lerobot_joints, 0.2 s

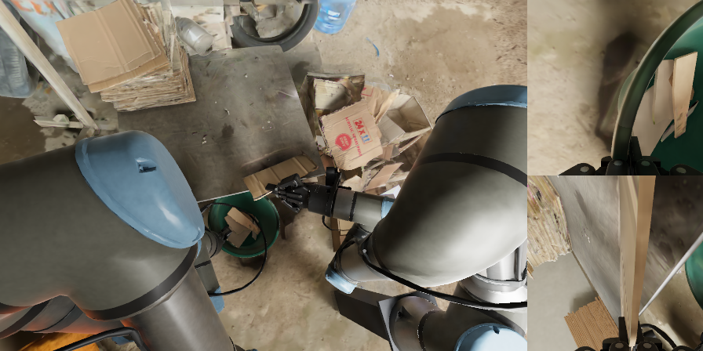R joints -48 -139 -142 77 107 106, 422 8 503, 46 80 -39, -51 -13 -85, 4. L joints -79 -135 -152 18 77 -21, 323 173 282, 9 -22 -97, 52 -82 23, 3. Camera 258 120 1139, 30 -15 -94, -19 -98 9
{"right_j1.pos": -47.6, "right_j2.pos": -138.6, "right_j3.pos": -141.6, "right_j4.pos": 77.5, "right_j5.pos": 107.4, "right_j6.pos": 105.6, "right_grip.pos": 4, "left_j1.pos": -78.6, "left_j2.pos": -135.3, "left_j3.pos": -152.0, "left_j4.pos": 18.2, "left_j5.pos": 77.1, "left_j6.pos": -20.8, "left_grip.pos": 4}

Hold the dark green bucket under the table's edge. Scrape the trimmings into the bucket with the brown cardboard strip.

{"right_j1.pos": -48.7, "right_j2.pos": -145.1, "right_j3.pos": -139.6, "right_j4.pos": 85.9, "right_j5.pos": 108.6, "right_j6.pos": 100.9, "right_grip.pos": 0, "left_j1.pos": -76.5, "left_j2.pos": -136.7, "left_j3.pos": -151.4, "left_j4.pos": 17.7, "left_j5.pos": 76.7, "left_j6.pos": -16.8, "left_grip.pos": 0}
